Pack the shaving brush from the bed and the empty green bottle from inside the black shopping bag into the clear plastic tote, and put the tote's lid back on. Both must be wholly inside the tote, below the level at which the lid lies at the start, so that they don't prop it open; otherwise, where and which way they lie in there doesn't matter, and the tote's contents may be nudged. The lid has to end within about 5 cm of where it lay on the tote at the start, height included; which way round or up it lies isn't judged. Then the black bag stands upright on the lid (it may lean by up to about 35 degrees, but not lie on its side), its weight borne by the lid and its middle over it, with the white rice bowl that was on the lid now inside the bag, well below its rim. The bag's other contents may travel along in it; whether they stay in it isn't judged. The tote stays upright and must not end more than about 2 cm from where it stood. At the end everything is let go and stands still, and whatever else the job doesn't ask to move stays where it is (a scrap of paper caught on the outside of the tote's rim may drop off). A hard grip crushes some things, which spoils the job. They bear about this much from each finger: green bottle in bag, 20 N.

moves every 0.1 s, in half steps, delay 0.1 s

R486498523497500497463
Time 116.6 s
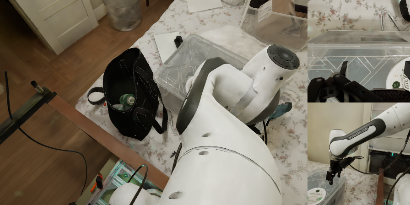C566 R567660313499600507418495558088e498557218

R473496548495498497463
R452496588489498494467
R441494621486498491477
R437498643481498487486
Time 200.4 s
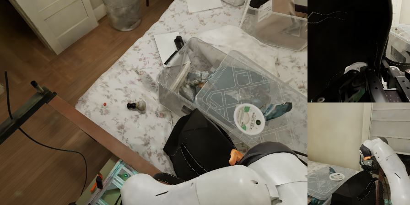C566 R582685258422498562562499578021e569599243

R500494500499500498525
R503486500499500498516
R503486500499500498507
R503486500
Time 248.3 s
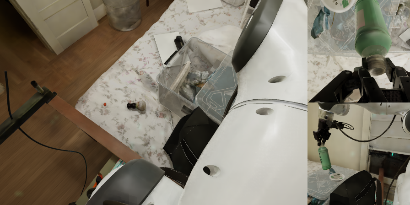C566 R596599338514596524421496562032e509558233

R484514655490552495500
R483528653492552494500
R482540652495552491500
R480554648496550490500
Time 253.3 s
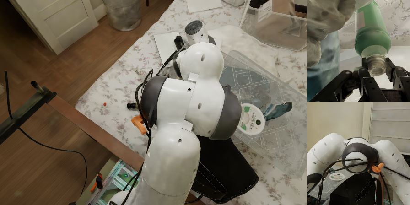C566 R581699401545588519461500592032e522591287

hold
R499504498
R497502497
hold
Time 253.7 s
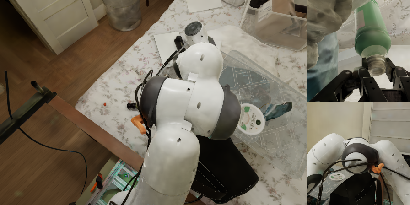C566 R581700401545587520461499592032e521591287

hold
hold
hold
R500498497500500500522
R500498497500500500522
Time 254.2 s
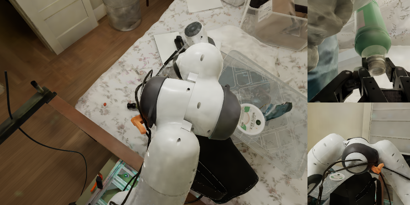C566 R580700401545587520461498592033e521591287

R500498497500500500519
R499498498498500501510
hold
hold
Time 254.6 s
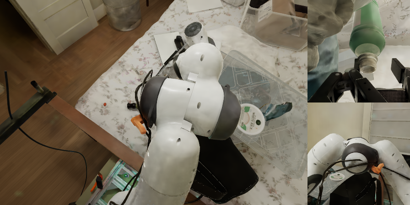C566 R581700401545587520461498592054e521591287

hold
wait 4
R488478492
R477454489
R454420481493492501500
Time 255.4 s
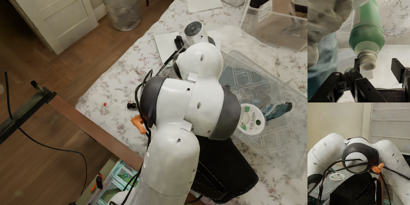C566 R580699401545587521461498592054e521590286

R435394474487486498500
R403386471473466497500
R377388469462448496500
R352410470451428498500
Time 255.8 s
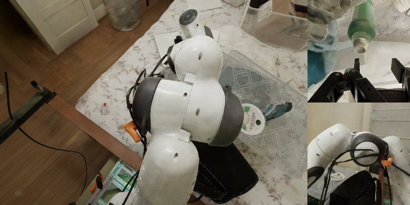C566 R571684401545587520452505587054e517583281

R342430474442414498500
R336458476438404499500
R337476481435400499500
R338498485435398499500
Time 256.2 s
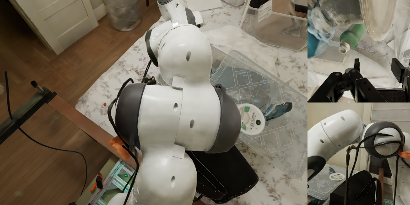C566 R546672398540591513421527555054e512576275

R340510491435400501500
R345532493436404500500
R349552494438408502500
R356576491441416499500
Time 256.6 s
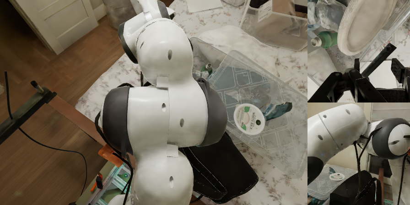C566 R524671393538592504408538505054e507576276

R362590485444422496500
R370594476449426494500
R376592471455428491500
R379584459458428492500
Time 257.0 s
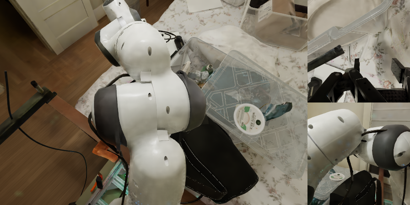C566 R497684386541591492419532451054e500581282

R381578450460430490500
R384572437462430490500
R384570429464430489500
R387572423464432489500
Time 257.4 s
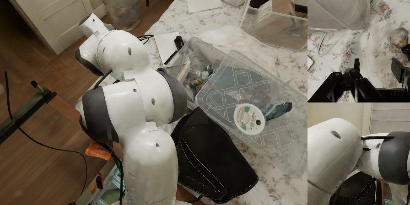C566 R477695376547587489443521420054e492585285

R390576421467434489500
R403582428470442489500
R415586436474448491500
R435588453478460493500
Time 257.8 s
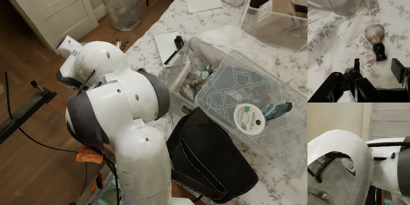C566 R458705362555583491473508404054e485588286

R450588467482468495500
R469586482489478496500
R478584493493486498500
R486562505497492500500
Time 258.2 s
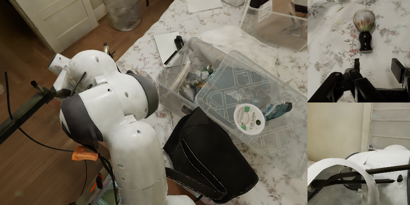C566 R451717353559581492488499401054e479592288

R489542515
R491526524
R490518528
R490516528
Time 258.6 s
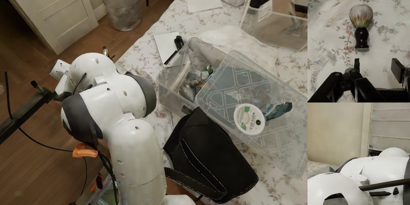C566 R450721352560580492490497401054e478595289

R493516522
R495516515
R497512508
R498506504
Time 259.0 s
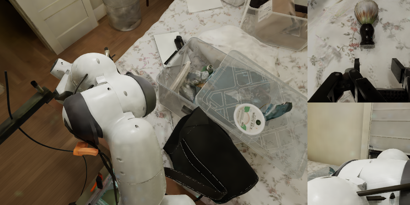C566 R449723354559581493491498400054e478596290

hold
R500496500
R502494499
R503494497
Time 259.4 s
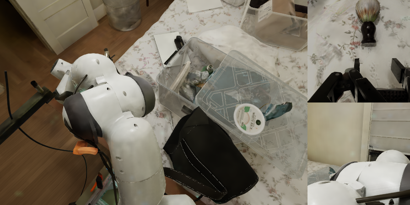C566 R449724355559581493491498400054e478598291

R503496497
R503496497
R503496497
R503496497
R503496497
R527508495
R553522491500496497500
R579540487
R593556482502494499500
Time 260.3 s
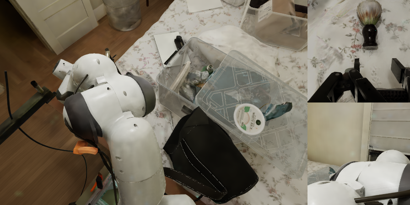C566 R452725355560580494491499400054e478598291

R584564480
R568568480
R544564483
R527564485
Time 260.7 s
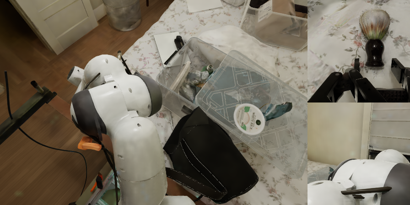C566 R464733355561579495494498400054e482598292

R509548486
R501534489
R496522493505502503500
R496514495505502503500
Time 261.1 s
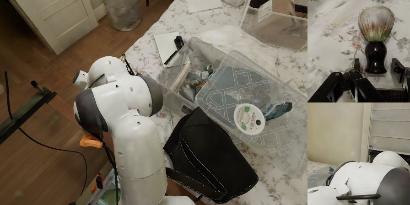C566 R468739353561579495495497400054e482600294

R498512494504504502500
R498510491
R499508493
R499506496
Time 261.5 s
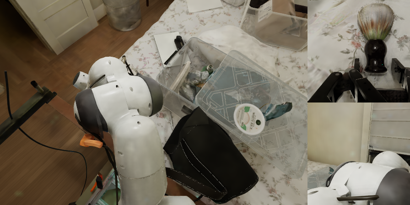C566 R467740353561579496495499400054e482600294

hold
hold
hold
hold
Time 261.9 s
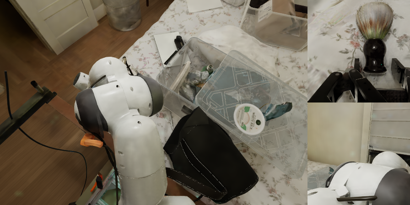C566 R467741353560580496494500400054e482601294

hold
hold
hold
R500500500500500500460
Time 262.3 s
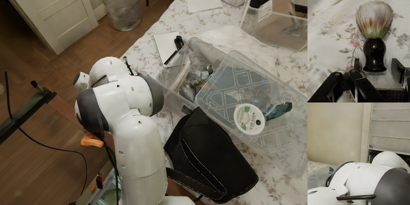C566 R467741353560580496494500400054e483601294

R500500500500500500460
R500500500500500500460
R500500500500500500460
R500500500500500500463
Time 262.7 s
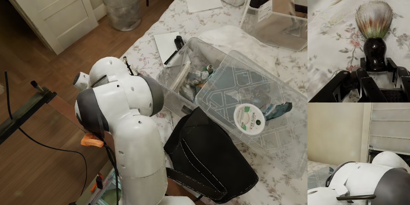C566 R467741353560580496494500400037e483601294

R500500500500500500464
R500500500500500500464
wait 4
R509478495500512500490
R515456490500526500490
R527456479500560500490
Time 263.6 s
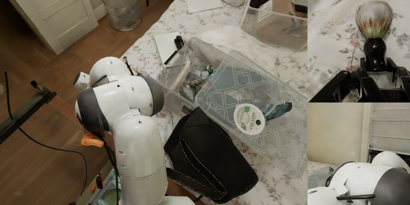C566 R467741353560580495492500400037e483601294

R536458468499590498490
R535474470497598500490
R530492474496594498490
R520514480496568498490
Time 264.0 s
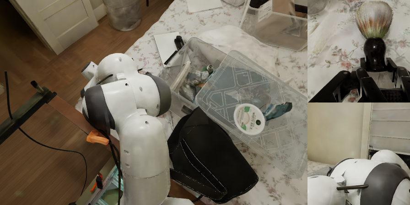C566 R473737349553581474455501411037e488600295

R508534485496544498490
R496530490495524497490
R488518492496514498490
R486504499496508498490
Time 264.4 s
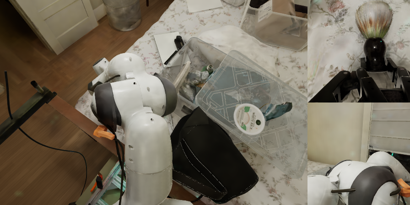C566 R477741347546581463437501422037e491603297

R486500499497508500490
R486500499497506500490
R486500499497506500490
R489502499
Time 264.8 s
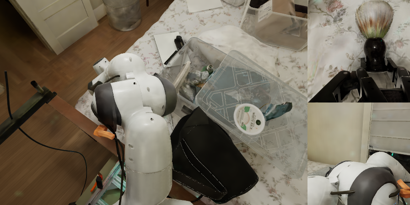C566 R476741347545581462435501424037e491604297

R492502499
R494502500
R499500498
R500500500
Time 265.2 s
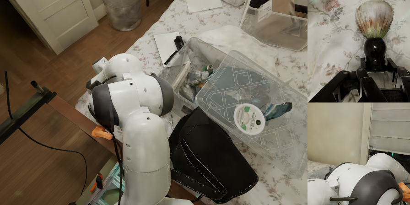C566 R475741347545580461434501425037e489605297

R503500500498500501519
R503500500498500501519
R503500500498500501519
R503500500500498500512
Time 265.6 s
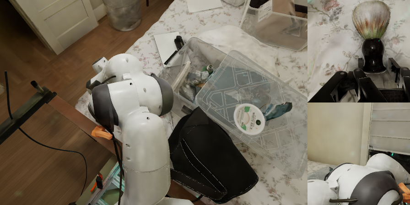C566 R475741347545580460434500425044e489605297

R504496502
R503494503
R503494503
R503494503
R504494502
R504494502
R504494502
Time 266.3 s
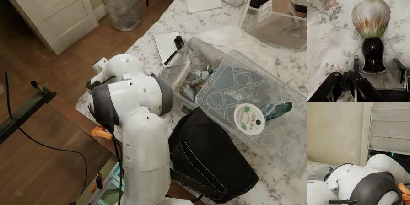C566 R475742347545580460434500425056e489605298

R504494502
R506492500487500485500
R506490498474500470500
R501496502463500458500
